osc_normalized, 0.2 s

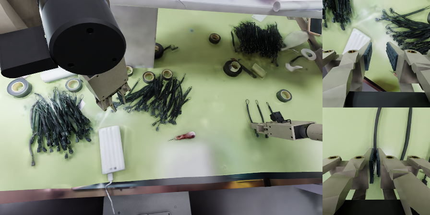R 489 -431 20, 37 4 -93, 11 -99 0, 4. L 538 74 155, 0 0 -100, 68 -73 0, 25. Base. Head -8 65. Camera 344 -4 565, 40 -11 -91, -7 -99 8

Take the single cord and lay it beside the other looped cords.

[0.000, 0.000, 0.000, 0.000, 0.000, 0.000, 0.94, 0.000, 0.000, 0.000, 0.000, 0.000, 0.000, 0.31, 0.000, 0.000, 0.000, 0.000, 0.000]
